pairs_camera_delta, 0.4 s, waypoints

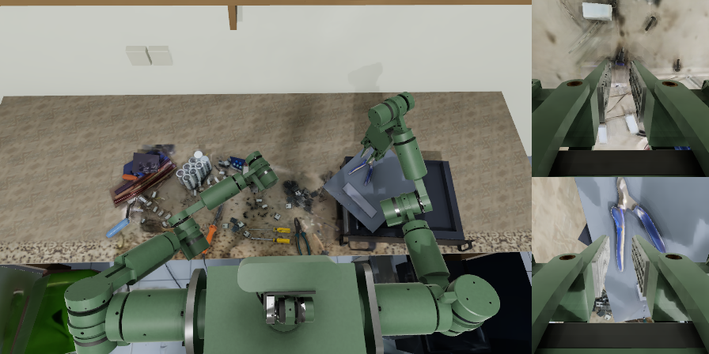R 383 -75 1201, -2 39 92, 54 78 -32, 22. L -46 47 1353, -2 31 95, -100 -4 -1, 18. Camera 1283, 2 -40 -92

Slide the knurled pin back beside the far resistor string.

R: position x=+0 y=+0 z=+0 grip=+2 | L: position x=+1 y=-15 z=-41 rotation rx=+0.1 ry=+0.0 rz=-0.1 grip=+2
